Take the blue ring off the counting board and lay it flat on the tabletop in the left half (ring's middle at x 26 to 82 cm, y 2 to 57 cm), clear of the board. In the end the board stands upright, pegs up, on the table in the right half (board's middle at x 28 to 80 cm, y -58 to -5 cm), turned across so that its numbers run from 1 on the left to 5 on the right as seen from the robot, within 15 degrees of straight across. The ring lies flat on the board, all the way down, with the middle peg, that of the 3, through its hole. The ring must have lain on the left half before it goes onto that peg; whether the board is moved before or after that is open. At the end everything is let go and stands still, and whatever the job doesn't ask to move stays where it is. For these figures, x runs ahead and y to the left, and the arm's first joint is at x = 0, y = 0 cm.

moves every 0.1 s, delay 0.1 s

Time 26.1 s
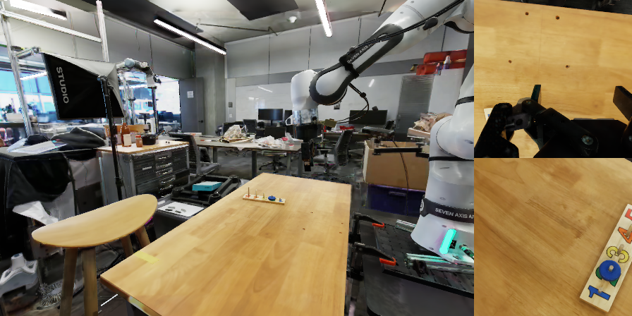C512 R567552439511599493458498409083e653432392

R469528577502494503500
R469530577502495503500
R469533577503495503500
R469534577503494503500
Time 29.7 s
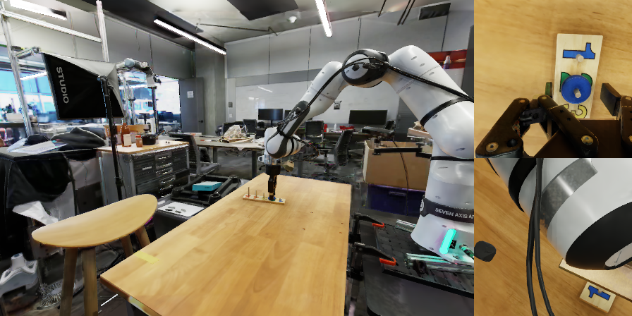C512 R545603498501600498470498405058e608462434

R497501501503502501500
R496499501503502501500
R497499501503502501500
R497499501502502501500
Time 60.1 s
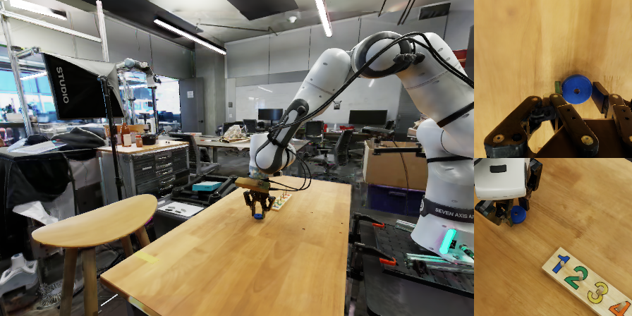C512 R522603452499600501414499552037e595459404

R537455534
R548470545499499497490
R553483551499499497490
R553492553499498497490
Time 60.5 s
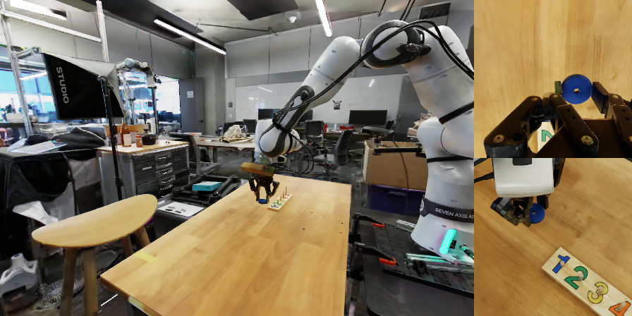C512 R529591464498600501415498552037e602453407

R551495552499498497490
R547496550498498498490
R544495549
R538497542
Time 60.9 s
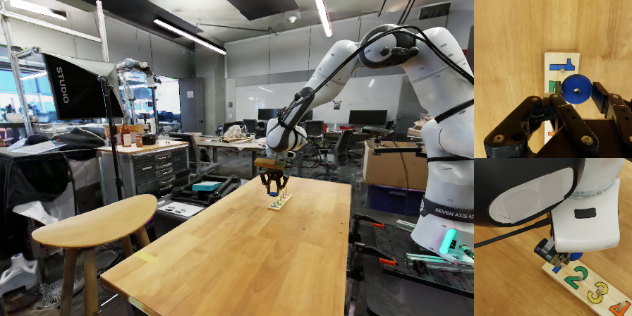C512 R544591482499600502414498551037e606452414

R532499537
R519505523
R508511512
R500514503
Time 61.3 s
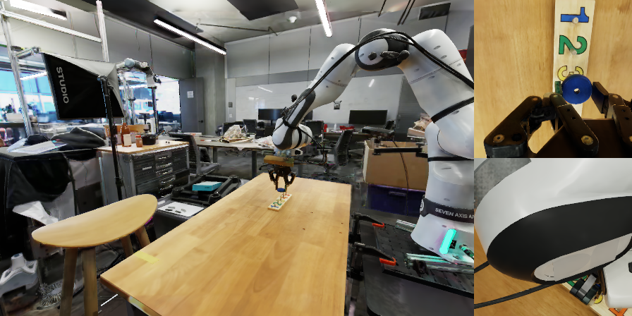C512 R555591494499600501414499551037e608452419

R495515499
R494511499
R494507501
R495504503
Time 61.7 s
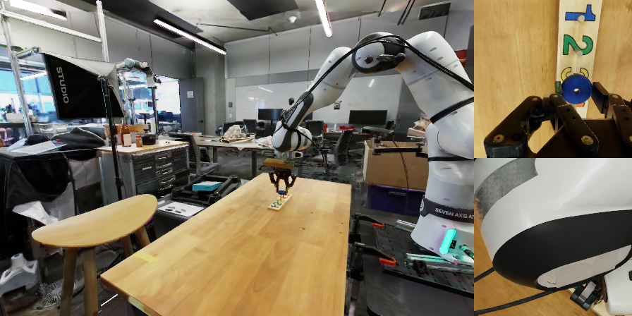C512 R555594493500600500414500551037e607454420

R496502504
R496502503
R497502502
R498502501
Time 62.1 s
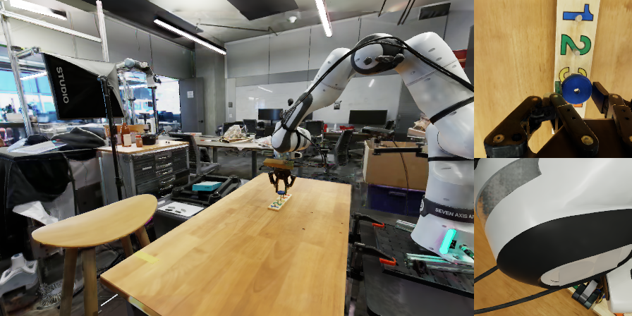C512 R555595494500600500414500550037e607454420

hold
hold
hold
hold
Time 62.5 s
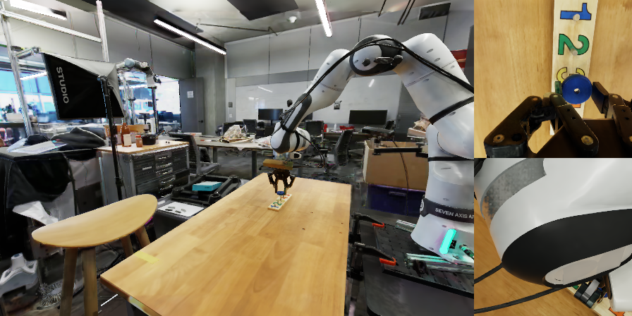C512 R554595495500600500414500550037e606455421

R501499499
R501499499
hold
hold
hold
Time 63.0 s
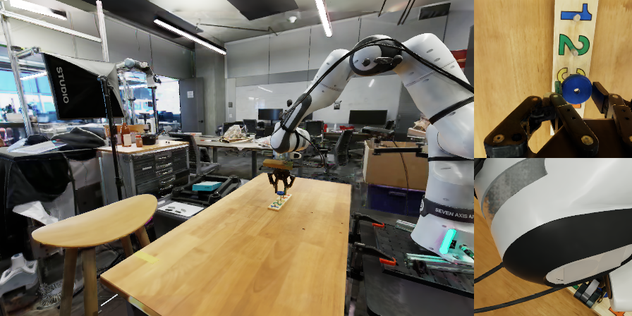C512 R554596494500600500414500550037e606455421

hold
R501499499
R502500499
R502501499
R502501499
R502501499
R502501499
R502501499
R502501499
R501501498
R501501498
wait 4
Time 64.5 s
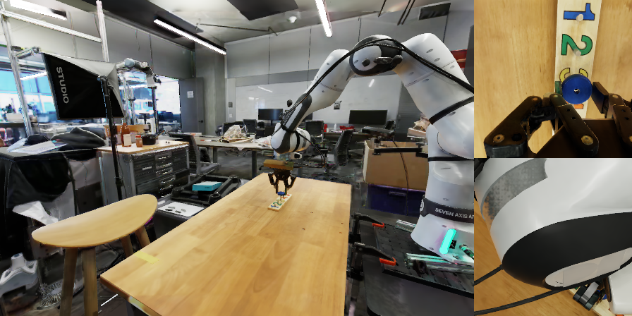C512 R555596494501600499414501550037e606455421

hold
R499500501
R499501501
R499502501
R499503501
R499504501
R500505502
R500506502
R500507503
R500506503
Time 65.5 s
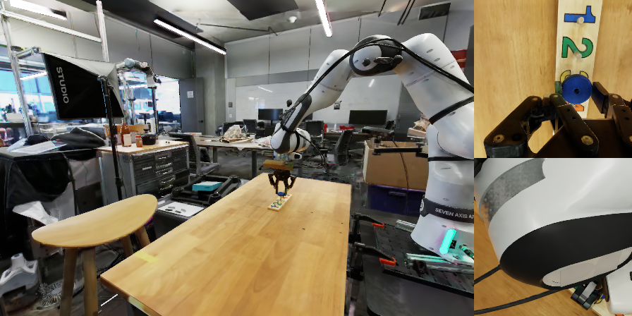C512 R555596493500600499414501550037e606455421

R499505504
R499504504
R499504504
R499504504
R499503503
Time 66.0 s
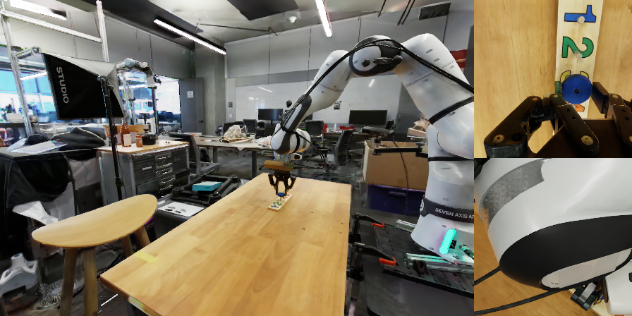C512 R555597493500600499414501550037e606455421

R499503503
R499501502
R499500502
R498499501
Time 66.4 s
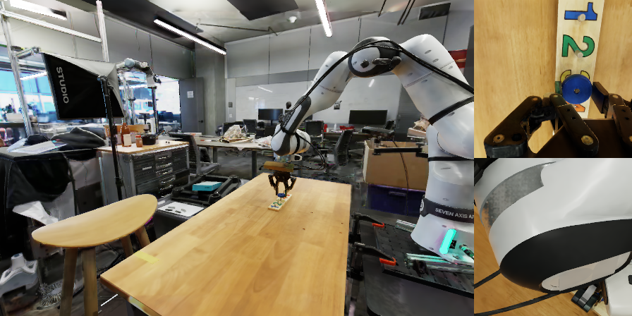C512 R555598494500600500414500550037e605456422

R498499501
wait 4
R501505500
R501509500
R501511500
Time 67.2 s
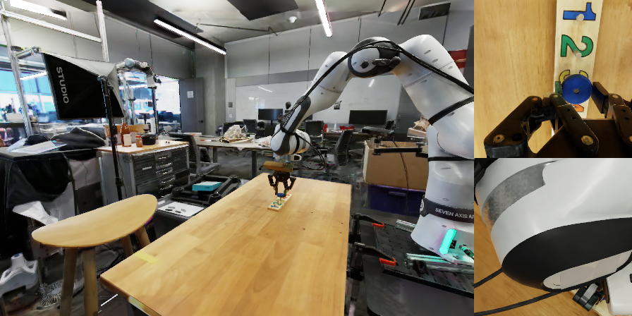C512 R555598494500600500414500550037e605456422

R500509500
R499509501
R499509501
R499509501
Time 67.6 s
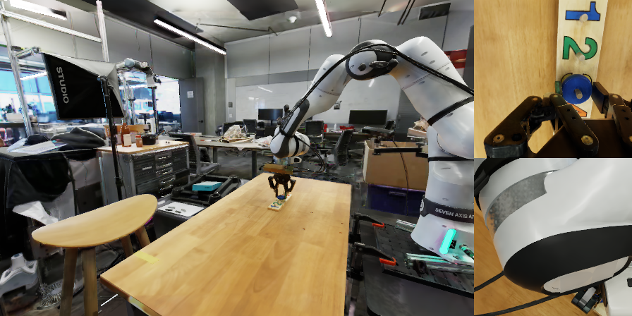C512 R555601494501600499414501551037e604458423

R500509502
R500506502
R499503502
R499501501
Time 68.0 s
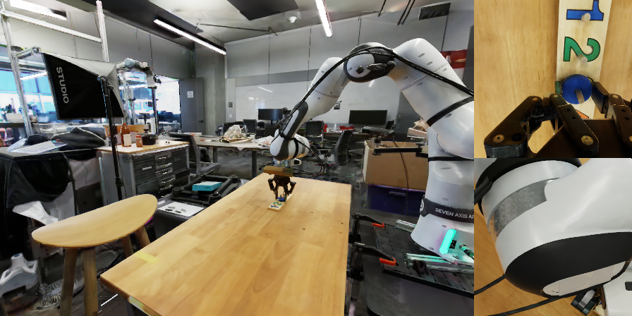C512 R555603494501600499414501551037e603459423

hold
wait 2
R500501501501500500540
R500501500501500500540
R501501500501500500540
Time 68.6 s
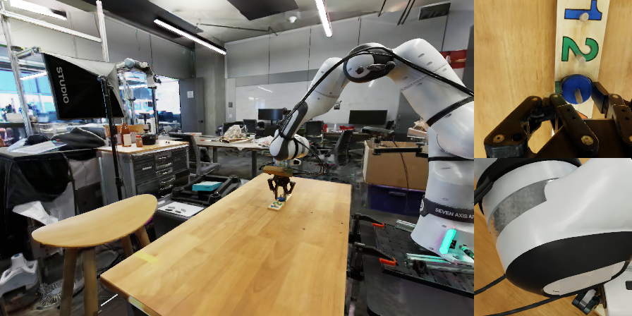C512 R554604494500600499414500550037e603459424

R501500499500500500537
R501492499500500500529
R501483499500500500520
R501467499500500500512
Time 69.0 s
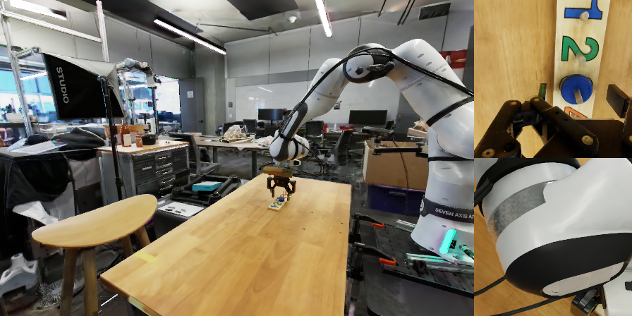C512 R554604494500600500414500550074e603459423

R501451499
R503443497
R505441493
R507451490498501498500
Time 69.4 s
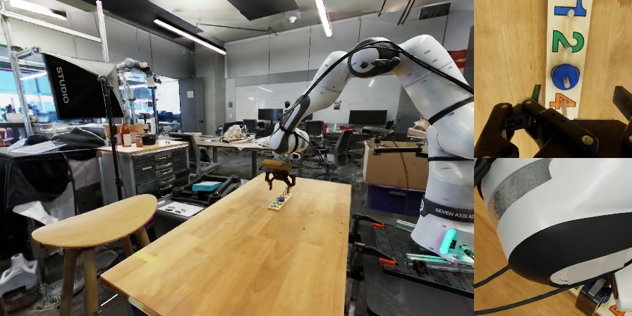C512 R553594497498600501413498549082e606455422

R509461489498502497500
R511476489499502497500
R511486490499502497500
R511492490499501497500
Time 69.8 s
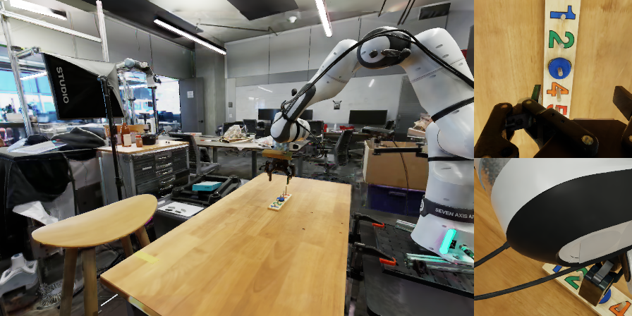C512 R552584497497600501413497550082e610450419

R511493490499501497500
R510493491499501497500
R509492492499501497500
R507492493
